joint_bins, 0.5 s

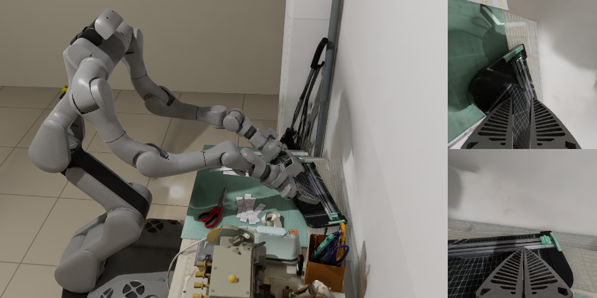R joints -26 -3 -17 -75 12 -42 -7, 765 -94 53, 80 14 -58, 19 -98 2, 0. L joints 41 8 16 -86 -100 0 36, 703 97 41, 80 -22 -56, 54 -15 83, 33. Camera 571 -1553 1266, -9 82 -56, 99 10 0

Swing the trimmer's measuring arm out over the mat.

118 126 121 92 131 87 131 0 128 128 128 128 128 128 128 73
